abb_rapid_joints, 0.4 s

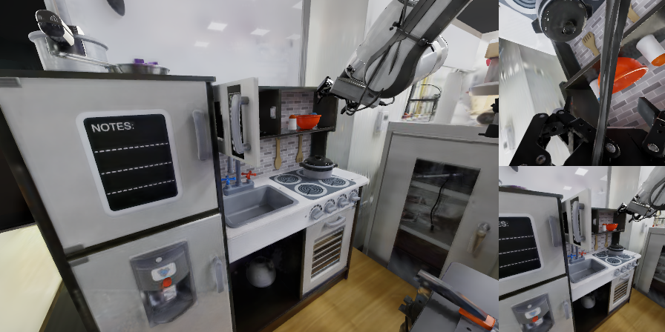R joints -94 7 60 -134 -36 189 54, 594 -316 290, 72 -31 -62, 63 66 41, 90. Camera 144 334 312, 80 -51 -31, -54 -84 -4
MoveAbsJ [-94.2,6.6,59.6,-134.1,-35.9,188.9,54.2], vmax, fine, tool0;
g_MoveTo 90.2;

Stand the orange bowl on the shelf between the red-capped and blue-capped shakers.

MoveAbsJ [-95.0,5.1,60.3,-135.0,-35.7,189.0,54.9], vmax, fine, tool0;
g_MoveTo 90.1;
